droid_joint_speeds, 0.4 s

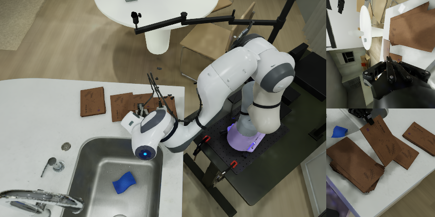R joints -29 5 16 -122 -58 98 39, 418 -325 147, -40 -75 -52, 25 45 -85, 2. Camera 681 196 1039, -33 -44 -84, -81 59 1

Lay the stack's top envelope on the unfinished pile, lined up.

[-0.06, 0.19, -0.08, 0.23, -0.14, 0.10, -0.11, 1.00]
